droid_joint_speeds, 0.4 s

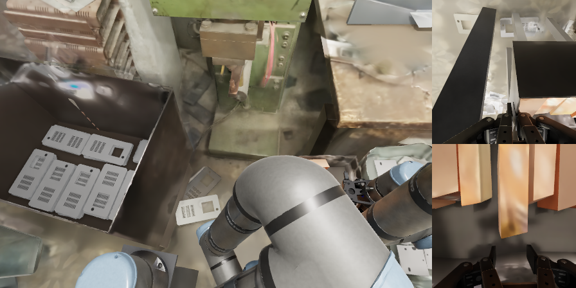R joints -71 -126 -149 6 93 -80, 343 -313 -134, 0 5 -100, 99 13 1, 50. L joints -144 -146 -144 57 73 -160, 95 -191 -98, 11 -64 -76, 99 17 0, 6. Camera 60 57 762, 45 14 -88, 18 -98 -7

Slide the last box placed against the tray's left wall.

[0.08, 0.01, -0.02, 0.01, -0.01, -0.39, 1.00, 0.00, 0.00, 0.00, 0.00, 0.00, 0.00, 1.00]
